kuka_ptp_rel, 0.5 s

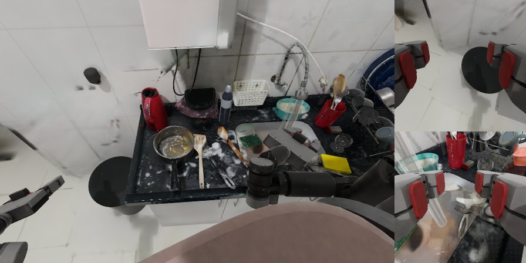R joints -94 78 -155 104 -50 -134 -63, 316 -632 142, 23 -86 -46, -97 -25 -1, 61. L joints -89 -92 109 -91 23 46 -31, 614 425 18, 74 3 -68, 3 -100 0, 106. Torso joints 101. Base. Head -24 52. Camera 71 -30 766, 57 -25 -78, -41 -91 0

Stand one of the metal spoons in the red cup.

R: PTP_REL {A1 12.27, A2 21.20, A3 9.09, A4 -0.83, A5 7.04, A6 -0.99, A7 -9.11}
R: GRIP(60.5)
